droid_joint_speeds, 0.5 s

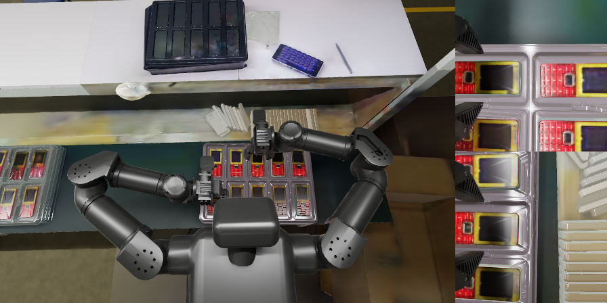R joints -88 -45 93 -115 -169 16 -83, 375 -105 118, 1 0 -100, -3 -100 0, 69. L joints -99 53 -109 -155 168 -13 82, 213 90 116, 0 0 -100, -3 -100 0, 69. Camera 29 32 1144, 35 -1 -94, -3 -100 -1

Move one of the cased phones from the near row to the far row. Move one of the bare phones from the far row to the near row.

[0.06, -0.01, 0.05, -0.02, 0.08, -0.04, 0.06, 0.36, 0.08, -0.05, -0.14, -0.01, -0.19, -0.08, -0.04, 0.37]
